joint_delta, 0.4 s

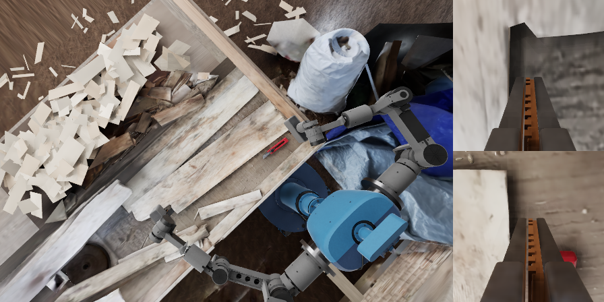R joints -9 75 -81 -98 -86 -18, 391 -188 43, 1 0 -100, -99 10 -1, 0. L joints 4 58 -21 -94 76 108, 548 603 42, 18 -2 -98, -98 11 -18, 0. Camera 523 173 1306, 3 -3 -100, -69 -72 0

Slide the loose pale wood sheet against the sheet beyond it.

R493501503494503498500 L507487475501486488500
